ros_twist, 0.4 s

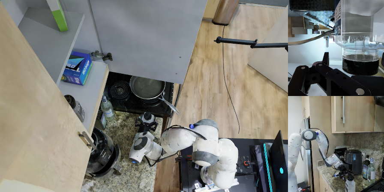R 435 -343 149, -23 -94 -26, 97 -24 0, 87. Camera 448 263 1602, 1 -46 -89, -100 -3 0

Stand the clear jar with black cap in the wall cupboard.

twist: {linear: {x: -0.001, y: -0.001, z: -0.001}, angular: {x: 0.00, y: 0.01, z: 0.00}}
gripper: {position: 0.047}
